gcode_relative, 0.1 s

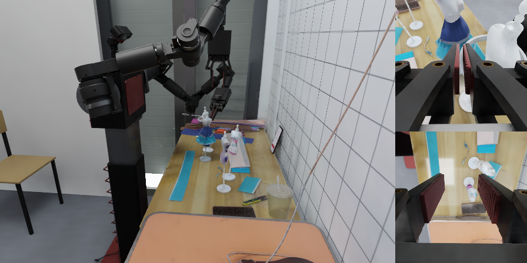R 423 -98 453, 0 -1 -100, 100 0 0, 43. L 388 183 214, -29 -77 -57, -93 36 -1, 4. Camera 448 -1217 640, -9 93 -34, 99 10 0

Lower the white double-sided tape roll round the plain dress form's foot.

T1 G91 G1 X0.0 Y0.0 Z0.0 A0.0 B0.0 C0.0 S44.9
T2 G91 G1 X0.7 Y-0.1 Z-4.6 A0.0 B0.0 C0.0 S0.0
